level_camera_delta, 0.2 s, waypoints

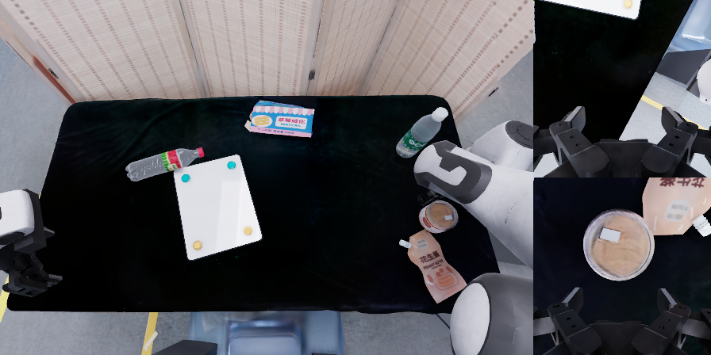R 472 777 271, 3 100 -1, -92 2 -39, 85. L -411 550 73, 1 100 -3, 44 -3 -90, 85. Camera 859, -1 92 39, 100 1 0

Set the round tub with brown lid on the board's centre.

R500504504501500503501 L500500500501500500500
